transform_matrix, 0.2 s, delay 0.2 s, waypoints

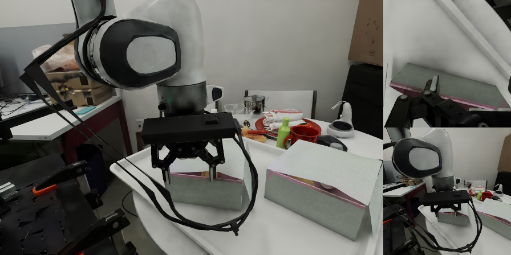R 371 -89 109, 0 -1 -100, -76 65 -1, 83. Camera 142 -382 390, 59 71 -39, 75 -66 -6
matrix: -0.653 -0.758 -0.001 0.371 -0.758 0.653 -0.013 -0.089 0.011 -0.007 -1.000 0.109; gripper: 0.083

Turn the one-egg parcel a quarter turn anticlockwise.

matrix: -0.775 -0.632 -0.004 0.393 -0.632 0.775 -0.003 -0.109 0.005 0.000 -1.000 0.080
